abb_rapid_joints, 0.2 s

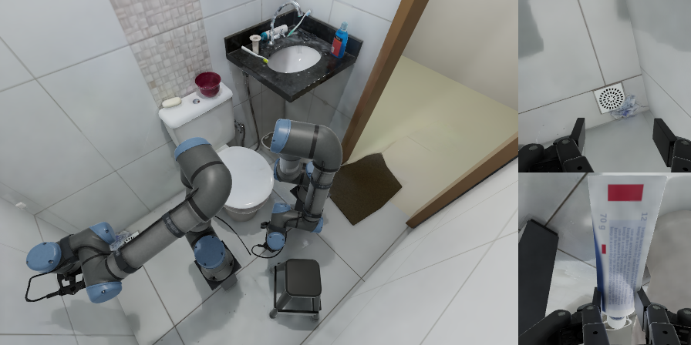R joints 38 -109 -143 -53 83 -5, 13 -51 315, 44 -37 -81, 71 71 6, 32. L joints -5 -75 -120 -70 78 -80, 223 680 618, 22 6 -97, 27 96 12, 64. Camera -337 315 1570, 44 -34 -83, -62 -78 -1
T_ROB_R: MoveAbsJ [37.8,-109.4,-142.7,-52.6,82.9,-4.6], vmax, fine, tool0;
T_ROB_R: g_MoveTo 31.9;
T_ROB_L: MoveAbsJ [-5.0,-75.3,-119.7,-70.3,78.0,-79.9], vmax, fine, tool0;
T_ROB_L: g_MoveTo 63.7;

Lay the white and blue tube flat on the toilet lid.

T_ROB_R: MoveAbsJ [34.7,-94.8,-141.1,-69.0,85.4,-3.1], vmax, fine, tool0;
T_ROB_R: g_MoveTo 0.3;
T_ROB_L: g_MoveTo 63.1;
